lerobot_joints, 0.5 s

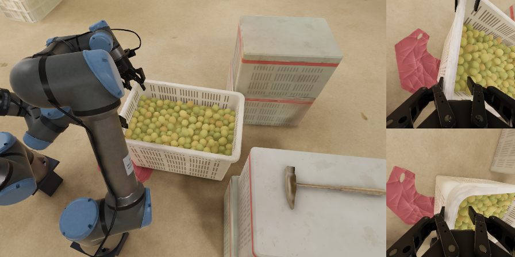R joints -55 -119 -83 -89 72 20, 540 64 280, 0 -47 -88, 52 -76 40, 56. L joints -124 -76 -149 -16 95 -58, 331 -24 288, 49 -9 -86, 52 -76 38, 56. Camera 42 -585 1073, 48 32 -82, 56 -83 0
{"right_j1.pos": -55.0, "right_j2.pos": -119.2, "right_j3.pos": -83.2, "right_j4.pos": -89.0, "right_j5.pos": 72.0, "right_j6.pos": 19.8, "right_grip.pos": 64, "left_j1.pos": -123.6, "left_j2.pos": -75.7, "left_j3.pos": -148.5, "left_j4.pos": -16.1, "left_j5.pos": 95.1, "left_j6.pos": -58.4, "left_grip.pos": 64}

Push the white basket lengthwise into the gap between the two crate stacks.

{"right_j1.pos": -55.1, "right_j2.pos": -118.7, "right_j3.pos": -83.9, "right_j4.pos": -88.8, "right_j5.pos": 72.0, "right_j6.pos": 19.7, "right_grip.pos": 64, "left_j1.pos": -123.2, "left_j2.pos": -76.6, "left_j3.pos": -149.9, "left_j4.pos": -12.5, "left_j5.pos": 93.9, "left_j6.pos": -58.0, "left_grip.pos": 64}
